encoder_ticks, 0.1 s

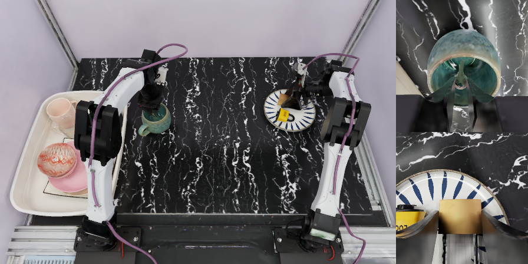R joints -15 154 133 -65 -62 -81, 533 -311 31, 26 84 -47, 94 -33 -7, 57. L joints -15 125 106 -57 0 -1, 436 194 85, 25 -7 -97, -25 -97 0, 19. Camera -176 11 962, 51 2 -86, 1 -100 -2
1876,3806,3561,1308,1345,1130,57,1879,3467,3257,1402,2051,2039,19

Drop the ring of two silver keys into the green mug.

1876,3800,3549,1319,1356,1128,17,1873,3446,3208,1444,2046,2041,0
